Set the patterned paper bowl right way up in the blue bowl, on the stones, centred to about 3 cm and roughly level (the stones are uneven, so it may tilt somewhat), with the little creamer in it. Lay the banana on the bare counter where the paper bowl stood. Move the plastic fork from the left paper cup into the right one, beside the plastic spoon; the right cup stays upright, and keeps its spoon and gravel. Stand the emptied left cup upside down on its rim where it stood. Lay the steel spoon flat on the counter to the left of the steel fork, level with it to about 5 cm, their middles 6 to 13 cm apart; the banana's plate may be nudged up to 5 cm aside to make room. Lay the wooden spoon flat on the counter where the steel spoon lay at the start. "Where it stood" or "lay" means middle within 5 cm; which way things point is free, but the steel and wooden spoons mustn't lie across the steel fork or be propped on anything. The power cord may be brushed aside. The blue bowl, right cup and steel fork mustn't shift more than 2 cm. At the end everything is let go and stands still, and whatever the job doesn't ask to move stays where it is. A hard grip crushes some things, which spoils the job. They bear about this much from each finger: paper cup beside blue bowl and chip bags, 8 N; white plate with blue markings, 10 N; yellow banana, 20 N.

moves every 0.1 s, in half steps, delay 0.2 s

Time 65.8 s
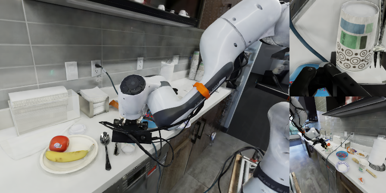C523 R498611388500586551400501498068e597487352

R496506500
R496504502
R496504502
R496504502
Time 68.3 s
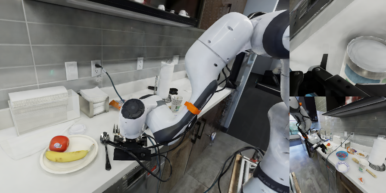C523 R499632387500588548400502495089e586495354

R487500509506500504500
R490500507506502504500
R492502504
R494502500
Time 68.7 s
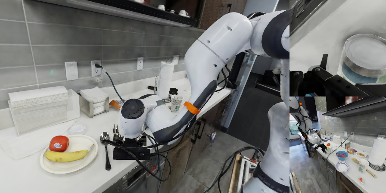C523 R498631389498587549400501495089e586495354

hold
hold
hold
R502498502
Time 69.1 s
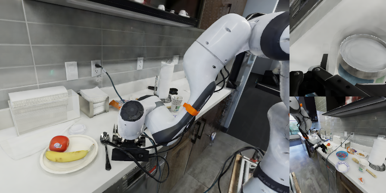C523 R497632388498587550400500496089e585496353

R504498502
R504498502
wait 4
R502498500500500498478
R502498500500500498478
R502498500500500498482
R502498500500500498491
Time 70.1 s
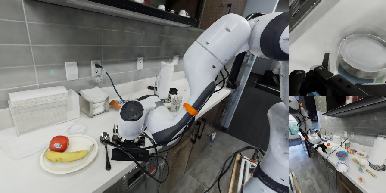C523 R497632389498586550400500496071e585496353

hold
hold
hold
hold
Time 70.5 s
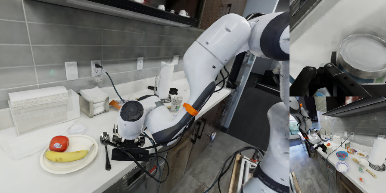C523 R497632389498586550400500496067e585496353

hold
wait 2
R500486498
R500474498
R502442498
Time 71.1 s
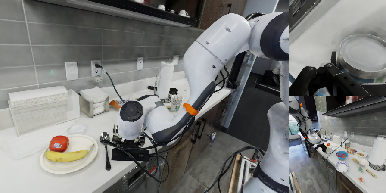C523 R497632389498586551400501496067e586495353

R502416498
R504392498
R508380498
R510414499
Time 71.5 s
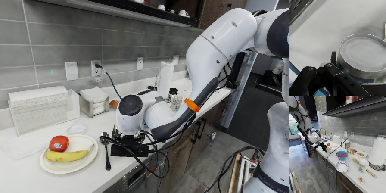C523 R496620389498586551400501496067e590492352

R514450499
R516486497
R518508497
R516512497
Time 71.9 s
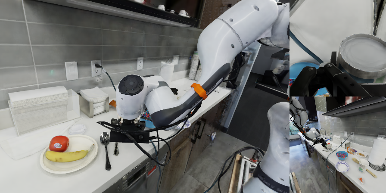C523 R495610389498586552400500495067e595488352

R512510497
R508506498
hold
hold
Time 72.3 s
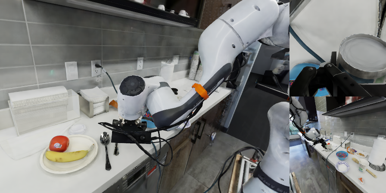C523 R497612389499586551400501496067e596488352

R498498498
R496498498
hold
hold
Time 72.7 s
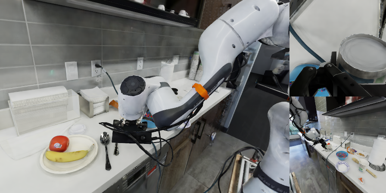C523 R498612389499586550400501496067e596488352

hold
hold
R506464508493506512500
R509426515485512523500
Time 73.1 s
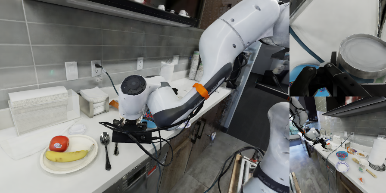C523 R497612389498587550400500496067e598487352

R517392525478516533500
R524370531476520537500
R526376537474522539500
R524392539472522539500
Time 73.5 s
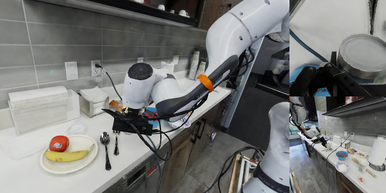C523 R497600391490590542401487504067e606483352

R516418545468522536500
R507440552468522534500
R497458560466522534500
R489470565466524532500
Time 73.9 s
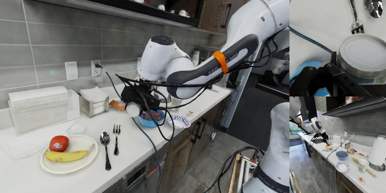C523 R499584398475592529407469519067e619479352

R482480569464524532500
R478484571464524530500
R474488573462522530500
R468490574462522528500
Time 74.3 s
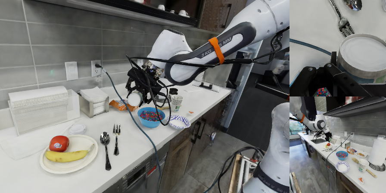C523 R498579410460590513418458539067e622478354

R460492578463520526500
R454492582461520524500
R450494579459518522500
R448492577455516522500
